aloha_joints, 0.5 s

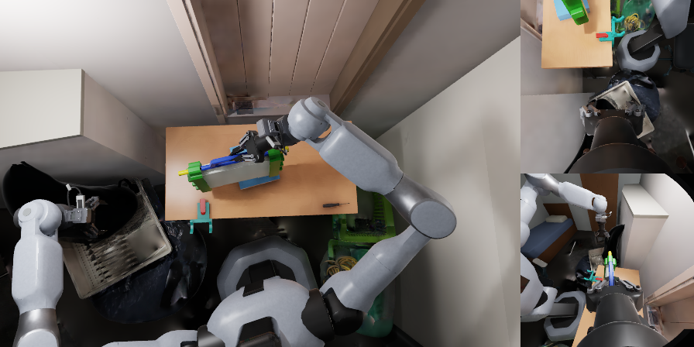R joints -110 -44 91 88 78 -30 -66, 487 -54 364, 5 71 -70, 100 -8 -1, 14. L joints 100 37 -46 -79 -38 -18 70, 465 432 142, -5 -16 -99, -96 28 0, 90. Camera 284 -81 1363, 13 -4 -99, -31 -95 0
[1.746, 0.642, -0.804, -1.373, -0.670, -0.310, 1.225, 1.00, -1.919, -0.760, 1.596, 1.529, 1.358, -0.531, -1.158, 0.15]

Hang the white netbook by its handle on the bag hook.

[1.746, 0.642, -0.804, -1.373, -0.670, -0.310, 1.225, 1.00, -1.750, -0.828, 1.617, 1.828, 1.759, -0.700, -0.717, 0.00]
